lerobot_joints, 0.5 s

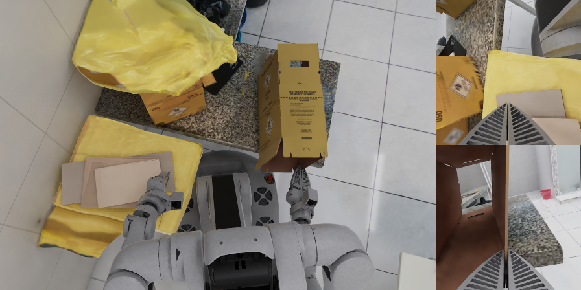R joints -130 0 1 -86 23 32 1, 337 -312 38, 93 -20 -31, -29 -92 -26, 3. L joints 138 -4 -12 -142 83 -23 -45, 336 210 138, 68 -15 -72, -70 15 -69, 0. Camera -46 30 1442, 34 -1 -94, -9 -100 -2
{"right_j1.pos": -129.6, "right_j2.pos": 0.3, "right_j3.pos": 0.6, "right_j4.pos": -86.1, "right_j5.pos": 22.8, "right_j6.pos": 32.1, "right_j7.pos": 0.8, "right_grip.pos": 2, "left_j1.pos": 137.7, "left_j2.pos": -4.3, "left_j3.pos": -11.6, "left_j4.pos": -142.5, "left_j5.pos": 83.4, "left_j6.pos": -22.7, "left_j7.pos": -45.2, "left_grip.pos": 0}

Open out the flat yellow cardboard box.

{"right_j1.pos": -126.6, "right_j2.pos": 3.8, "right_j3.pos": -0.4, "right_j4.pos": -80.3, "right_j5.pos": 0.1, "right_j6.pos": 36.3, "right_j7.pos": -14.7, "right_grip.pos": 0, "left_j1.pos": 137.7, "left_j2.pos": -4.3, "left_j3.pos": -11.6, "left_j4.pos": -142.5, "left_j5.pos": 83.4, "left_j6.pos": -22.7, "left_j7.pos": -45.2, "left_grip.pos": 0}
